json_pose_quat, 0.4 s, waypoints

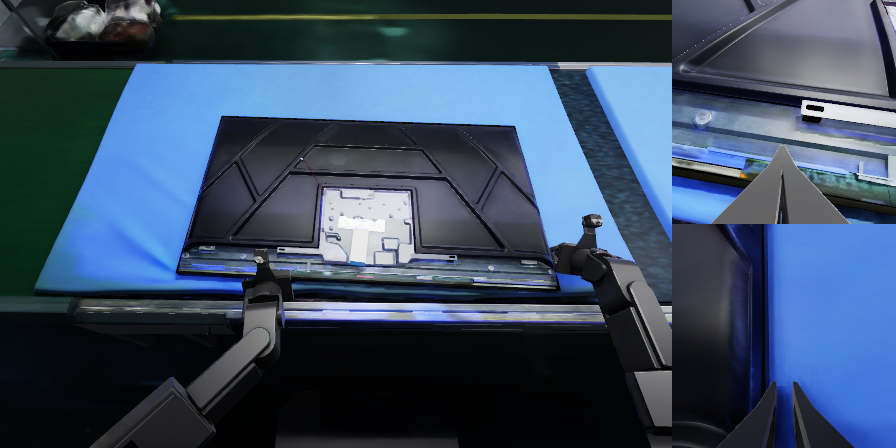R 483 -436 45, 61 3 -79, -8 -99 -10, 12. L 429 254 59, 82 9 -57, 11 -99 0, 0. Camera 141 98 806, 48 1 -88, 1 -100 0
{"right": {"position": [0.483, -0.436, 0.045], "rotation": [0.033, -0.945, 0.052, -0.322], "gripper": 0.012}, "left": {"position": [0.429, 0.254, 0.059], "rotation": [0.023, -0.884, -0.048, -0.465], "gripper": 0.000}}

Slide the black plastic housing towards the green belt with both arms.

{"right": {"position": [0.485, -0.429, 0.045], "rotation": [0.044, -0.943, 0.041, -0.326], "gripper": 0.015}, "left": {"position": [0.424, 0.256, 0.054], "rotation": [0.023, -0.888, -0.044, -0.456]}}
